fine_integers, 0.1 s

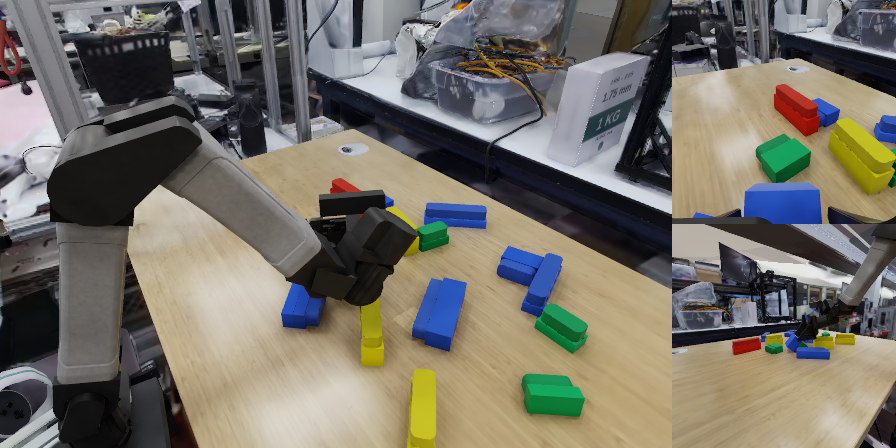R 415 116 63, 36 90 -22, 93 -37 1, 74. Camera 161 -406 514, 34 76 -55, 90 -43 -5
41491,11563,6304,-16757,-11440,-13412,7400

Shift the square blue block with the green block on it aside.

41607,12003,5335,-16855,-11387,-13214,7386
